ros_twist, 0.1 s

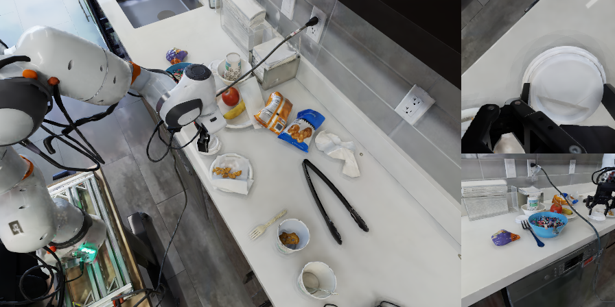R 511 73 33, 1 1 -100, 65 76 1, 77. Camera 313 -444 880, 25 44 -86, 87 -49 0

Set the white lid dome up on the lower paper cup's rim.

twist: {linear: {x: 0.018, y: -0.090, z: 0.155}, angular: {x: 0.00, y: 0.00, z: 0.00}}
gripper: {position: 0.068}
